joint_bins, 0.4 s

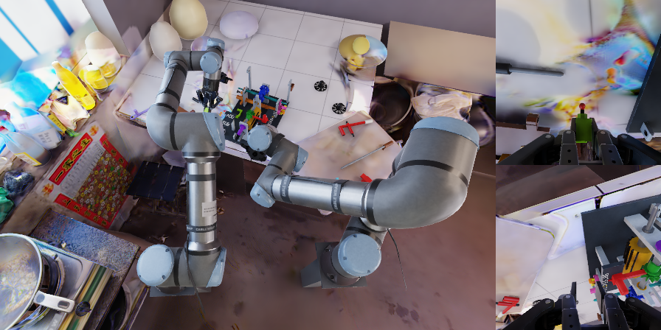R joints -34 -94 -127 -41 52 -88, 502 -94 152, 58 -24 -78, 57 80 19, 29. L joints -93 -148 -42 -105 103 24, 721 198 52, -40 24 -88, -51 -86 -1, 21. Camera -122 18 1068, 47 0 -89, -4 -100 -2

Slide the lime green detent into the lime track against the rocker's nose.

128 128 128 128 128 128 86 128 129 131 124 128 128 0
